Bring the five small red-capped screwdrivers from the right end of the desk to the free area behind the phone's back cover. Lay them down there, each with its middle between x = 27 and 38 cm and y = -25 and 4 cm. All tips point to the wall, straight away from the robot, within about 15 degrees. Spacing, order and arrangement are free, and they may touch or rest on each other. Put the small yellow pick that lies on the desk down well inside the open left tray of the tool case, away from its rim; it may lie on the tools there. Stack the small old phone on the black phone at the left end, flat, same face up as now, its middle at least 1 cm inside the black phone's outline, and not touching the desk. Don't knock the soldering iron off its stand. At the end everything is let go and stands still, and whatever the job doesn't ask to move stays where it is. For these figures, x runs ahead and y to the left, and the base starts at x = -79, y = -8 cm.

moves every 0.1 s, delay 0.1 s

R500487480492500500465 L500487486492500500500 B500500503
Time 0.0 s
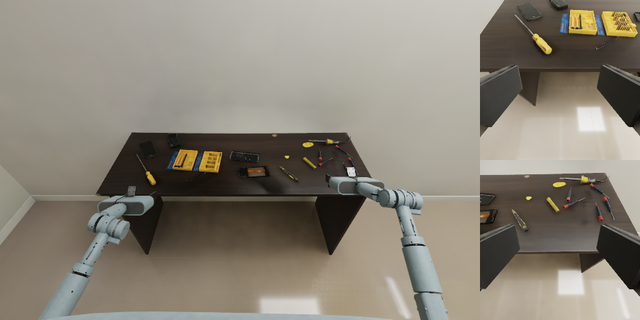C543 R602676417500560580600501499088e607649270 L401689405501561579600499499088e394653257 E500543

R497477459483500500465 L501473474484501501500
R497469457483500499482 L501464474484501501500
R498469458483500499495 L501465474484501500500
R498469458483500500500 L501465474484501500500
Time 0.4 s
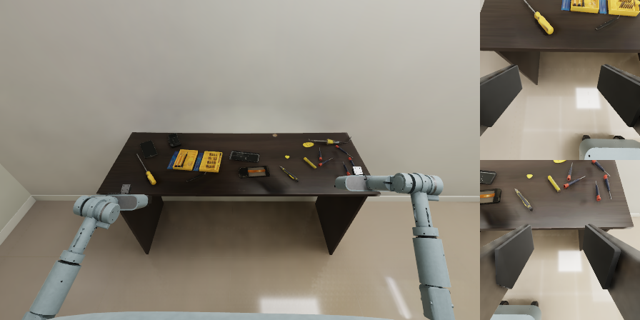C543 R601667400500578563600501499054e607647275 L400680392501579561600499500088e392652264 E500543

R497469458483500500500 L500464474484501501500
R498470458483500500500 L500464475484501501500
R498469458483500500500 L500465475484501500500
R498469457483500499500 L500465475485500500500
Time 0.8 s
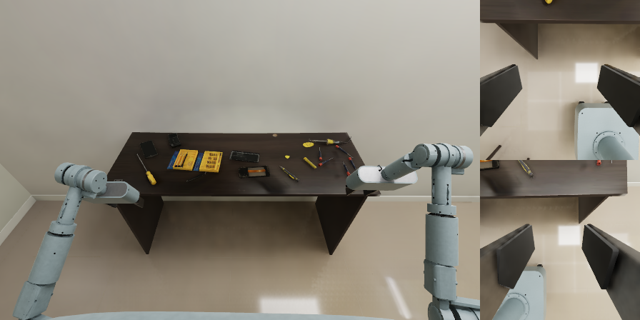C543 R600653378499594535600501498053e609640288 L401666376501594533600499499088e392646281 E500543

R498469457483499499500 L499465474484500501500
R498482478491499500500 L500479488492501501500
R498495498 L500492503e505497507
R498501499 L499498501e504499502
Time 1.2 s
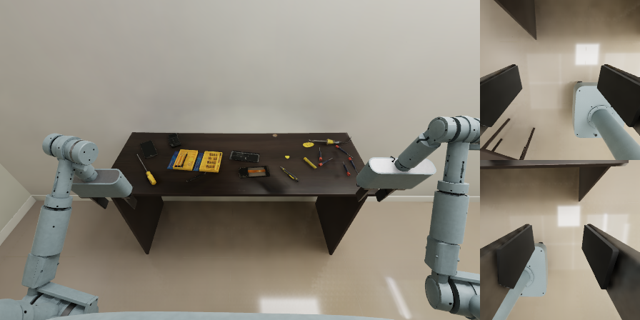C543 R600644368500597522600501498053e610635296 L401657370501598521600499499088e393641292 E500543

R498501499 L499497502
R498501499 L498498502
R498501499 L498498502
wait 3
B505501500
B510503500
B514504500
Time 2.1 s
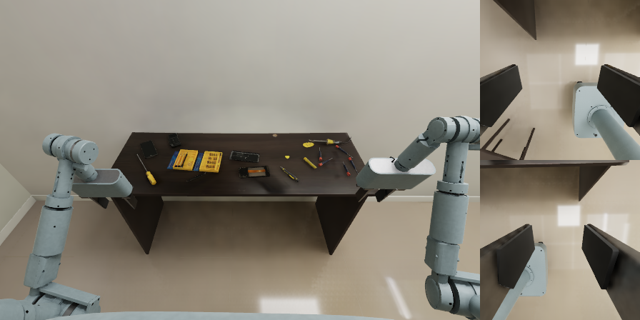C543 R600644368500598522600500498053e610635297 L401657370501598521600499499088e394641292 E500543

B517505500
B518506500
B518506500
B519506500
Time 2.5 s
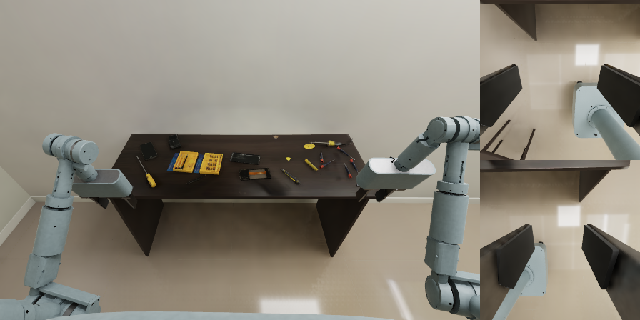C543 R601646366500598522600500499053e611637295 L401659368501598521600499499088e395643290 E500543

B519506500
B519506500
B518506500
B518506500
